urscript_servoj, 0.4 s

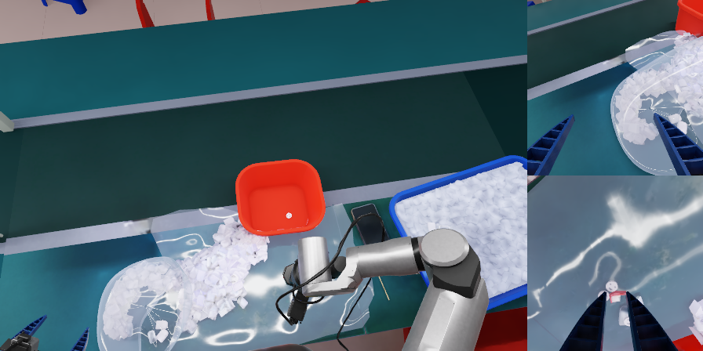R joints -75 -60 94 -119 115 -63 22, 282 -172 42, 0 1 -100, 49 87 1, 24. L joints 31 25 56 -124 -88 -77 -35, 251 418 207, 76 -31 -57, -40 -92 -4, 102. Camera 142 -36 1115, 42 -7 -90, -16 -99 0
servoj([-1.3133, -1.0480, 1.6371, -2.0730, 2.0082, -1.0963, 0.3922]) # right
rq_move(195) # right
servoj([0.5367, 0.4319, 0.9759, -2.1634, -1.5324, -1.3410, -0.6045]) # left
rq_move(0) # left

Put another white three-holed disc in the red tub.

servoj([-1.3068, -1.0541, 1.6450, -2.0765, 2.0189, -1.0986, 0.4100]) # right
rq_move(194) # right
